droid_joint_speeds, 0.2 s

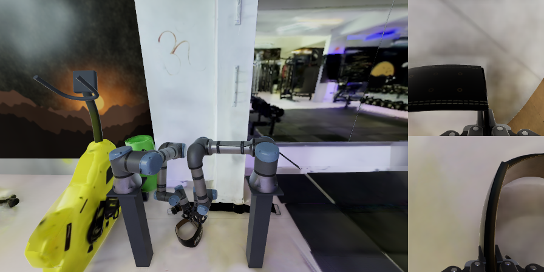R joints -18 -186 -93 1 105 -95, 190 -4 111, -30 -4 -95, 24 96 -12, 13. L joints -103 -196 -90 5 68 -50, 290 80 56, -25 -33 -91, 64 -76 10, 7. Camera -740 -78 1212, 94 2 -34, 2 -100 -2

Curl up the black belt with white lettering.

[0.00, 0.00, -0.01, 0.00, 0.00, 0.00, 1.00, 0.01, 0.00, -0.01, 0.01, 0.00, 0.01, 1.00]
